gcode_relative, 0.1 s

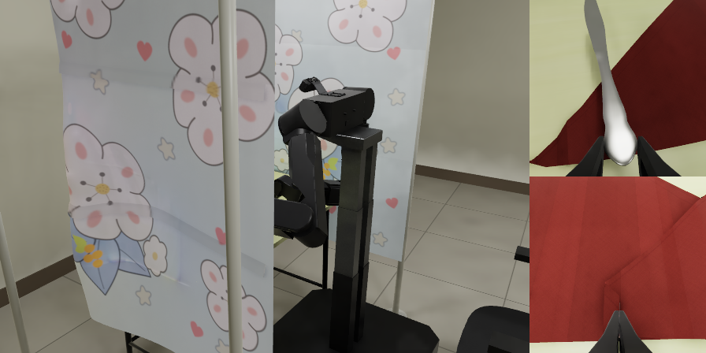R 297 64 41, 75 2 -66, 3 -100 0, 0. L 281 385 85, 78 -15 -61, -19 -98 0, 25. Camera -757 1456 795, 55 -76 -34, -81 -59 0

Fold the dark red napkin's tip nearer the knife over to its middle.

T1 G91 G1 X-1.1 Y8.8 Z-1.5 A0.0 B0.6 C3.3 S40.0
T2 G91 G1 X0.0 Y0.0 Z0.0 A0.0 B0.0 C0.0 S0.0
